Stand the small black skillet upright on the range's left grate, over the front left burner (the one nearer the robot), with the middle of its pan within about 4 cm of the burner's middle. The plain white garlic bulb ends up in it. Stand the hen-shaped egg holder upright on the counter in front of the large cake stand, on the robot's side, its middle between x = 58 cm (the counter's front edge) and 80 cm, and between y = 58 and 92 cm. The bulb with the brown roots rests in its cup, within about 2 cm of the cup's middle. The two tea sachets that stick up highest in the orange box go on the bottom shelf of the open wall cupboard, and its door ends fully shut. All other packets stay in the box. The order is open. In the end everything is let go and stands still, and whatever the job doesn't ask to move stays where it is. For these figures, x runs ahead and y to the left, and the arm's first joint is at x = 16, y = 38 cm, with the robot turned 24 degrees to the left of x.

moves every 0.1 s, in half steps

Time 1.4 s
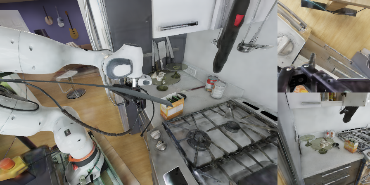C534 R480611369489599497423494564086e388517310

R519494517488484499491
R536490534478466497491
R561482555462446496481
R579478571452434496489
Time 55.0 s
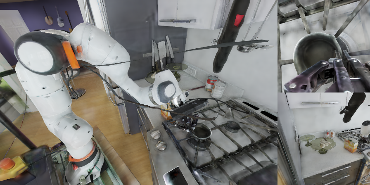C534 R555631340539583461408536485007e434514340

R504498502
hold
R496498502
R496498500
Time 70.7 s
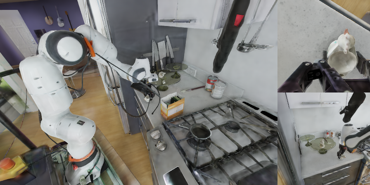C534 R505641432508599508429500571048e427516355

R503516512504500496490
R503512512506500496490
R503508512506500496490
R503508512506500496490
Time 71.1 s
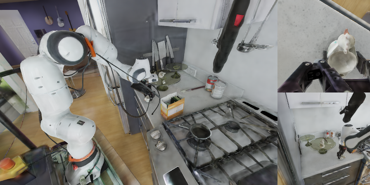C534 R505642433508599508430500571048e428516356

R502508510504500496490
R500510508
R500508504
R500504502
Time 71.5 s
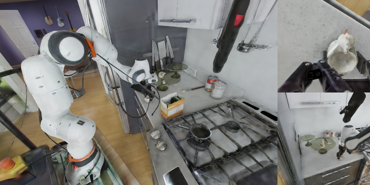C534 R505643434510599509429500571048e428516356

hold
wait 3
R500500500
R500502500
R500500500500500500520
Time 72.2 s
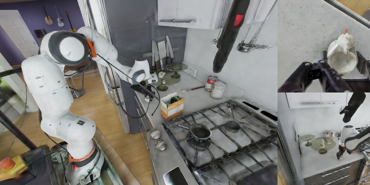C534 R505643434510599510430500571048e428516357

R500500500500500500520
R500500500500500500520
R500500500500500500514
R496470498500500500505
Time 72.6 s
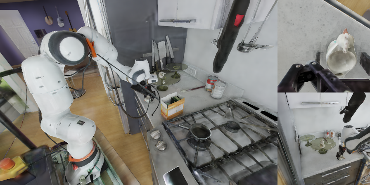C534 R505643434510599510430500571068e428516356

R494440494
R492408496
R492384492498502500500
R498364510496512502515
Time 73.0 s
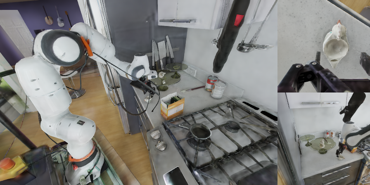C534 R505633436510599512429498571069e426515352

R507356528494518502515
R523366565494528500516
R536384592492536500506
R549408616490544498500
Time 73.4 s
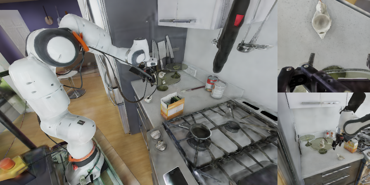C534 R506613446510598514438495578086e425514350

R558428630488546499500
R564446633486544501500
R562456629486540501500
R557466614488534503500
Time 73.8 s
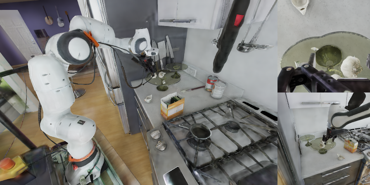C534 R513603464513599510453497588086e429520364

R552472598490528500500
R543478572492520502500
R536482550492516502500
R527488525492512502500
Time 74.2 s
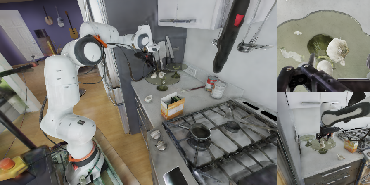C534 R517600476513599508459498591086e433527376

R520490509494512502500
R512492499494510502500
R508494494494510502500
R506494492494508502500
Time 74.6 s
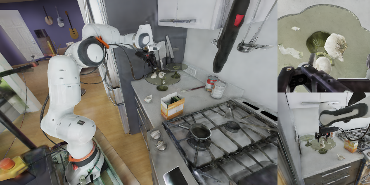C534 R518600477514599508460499592086e434529378

R506494490494508502500
R506496492496506502500
R504498494
R502500496
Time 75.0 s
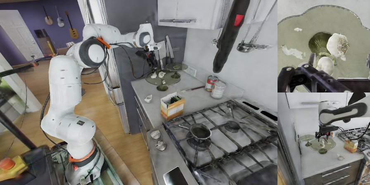C534 R519599476512599506463499593086e435530379

hold
hold
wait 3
R504516502498486498490
R504534506498470498490
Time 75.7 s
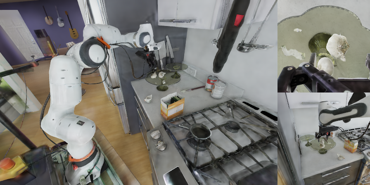C534 R519600477512599505461500592080e435530379

R506550508500466498488
R512560509500468498500
R514564509502478498500
R512562507504484498500
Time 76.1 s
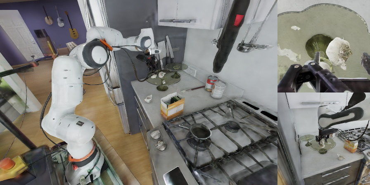C534 R520608477511599504451502587071e436532381

R510554508506488498500
R506546508506492498500
R504532506506492498500
R502524506506494500500
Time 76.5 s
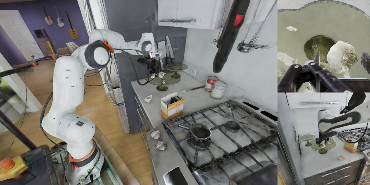C534 R521614478512599504450502586071e437533382

R502514506506494500500
R502508506506494500500
R502506506508494498500
R502504506508494498500
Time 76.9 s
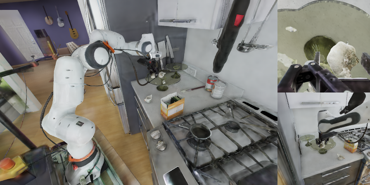C534 R521615478512599504450502586071e437534382

R500506506506494500500
R500506504506494500500
R498504502506494500500
R496502502504496502500
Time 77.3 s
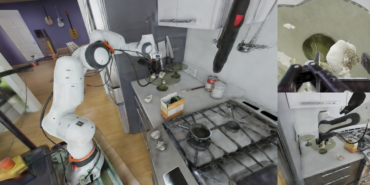C534 R522616479513599506448502585071e437534382

R494498498
R494494498
R496492498
R496494498
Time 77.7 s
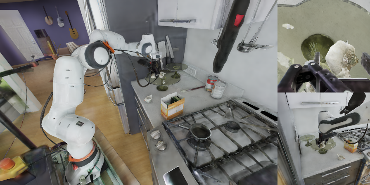C534 R521616479512599507447500585071e437533382

R498498496
R498500498
hold
hold
hold
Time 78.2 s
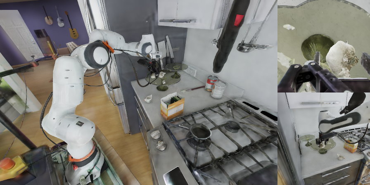C534 R521615478512599507447500585071e437533382

R500502500500500500460
R500500500500500500460
R500500500500500500460
R500500500500500500460
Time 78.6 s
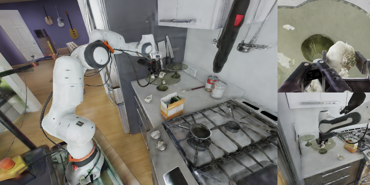C534 R521615478511599507447500585049e437533382

R500500500500500500460
R500500500500500500460
R500500500500500500460
R500500500500500500460
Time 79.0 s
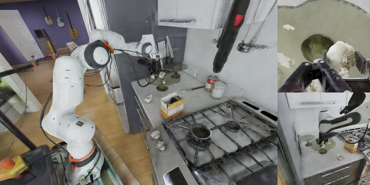C534 R521615478511599507447500585049e437532381

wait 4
R498474494
R495446488
R482434451500496500490
R470430411
R454450364498492500490
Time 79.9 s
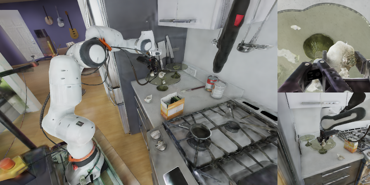C534 R519608474511599509446498584049e435528376

R442468326496490498490
R436508317496488496490
R434542319498488496490
R439584347500490496490
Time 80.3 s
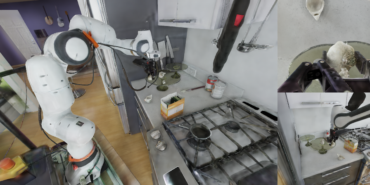C534 R512608451509599508443499582049e428517358

R450610374500492496490
R464610406500494494490
R477598427500496494490
R490570448500496492490
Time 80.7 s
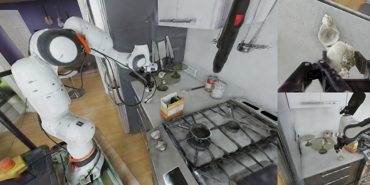C534 R505624437508599508441498581049e425514350

R500544462500496492490
R507518476502498492490
R513502485502498494490
R516494491502498494490
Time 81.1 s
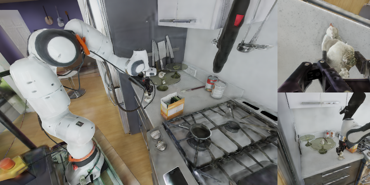C534 R503629434508599508441498581049e425514349

R518492495500498494490
R518492495500498494490
R516494495500498494490
R516496495
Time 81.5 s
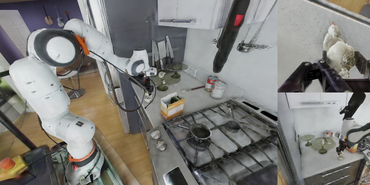C534 R504629434510599508440499580049e425514348

R510496498
R504498500
hold
hold
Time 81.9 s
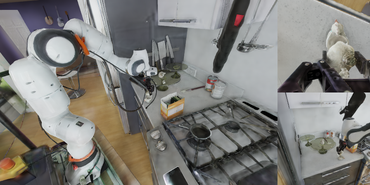C534 R505628433511599508440500580049e425514348

hold
hold
R498510502
R498518500
R500526500
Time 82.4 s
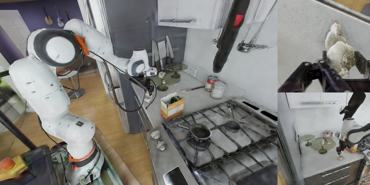C534 R505629433511599508439500580049e425514348

R502530500
R504530502
R504530504
R506528506
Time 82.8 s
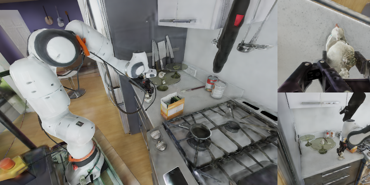C534 R504632433511599509439500580049e425514349

R506526506
R506520508
R506516508
R506512508
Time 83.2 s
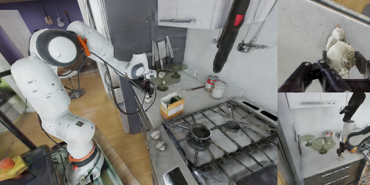C534 R504633433512599508439500580049e425514350

R506512508
R506512508
R506510508
R504508508
R504502508
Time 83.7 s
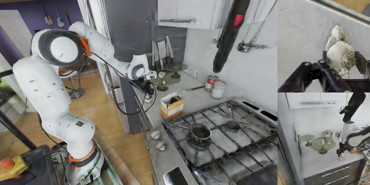C534 R505635433511599508440500580049e426514351

R504498506
R502498504
hold
hold
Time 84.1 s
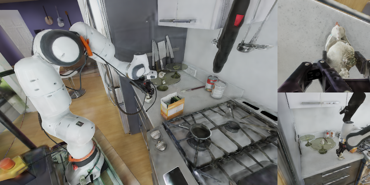C534 R505635434511599508440500580049e426515352

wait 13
R498500498
R498502498
R498502498500500500522
R498500498500500500522
R498500498500500500522
